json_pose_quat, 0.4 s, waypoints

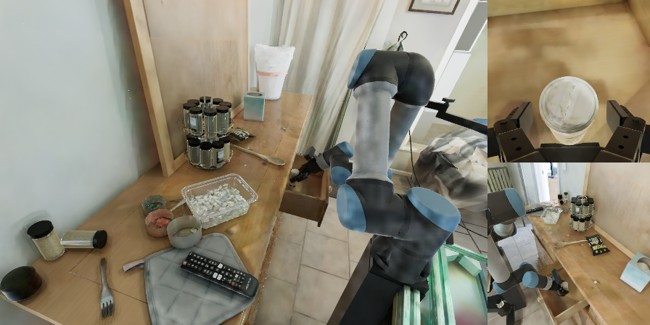R 416 -381 128, 67 1 -74, 2 -100 0, 68. Camera 231 607 806, 36 -76 -54, -89 -46 6
{"arm": {"position": [0.416, -0.381, 0.128], "rotation": [0.004, -0.933, -0.011, -0.359], "gripper": 0.068}}

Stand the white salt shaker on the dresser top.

{"arm": {"rotation": [0.003, -0.934, -0.011, -0.358], "gripper": 0.000}}
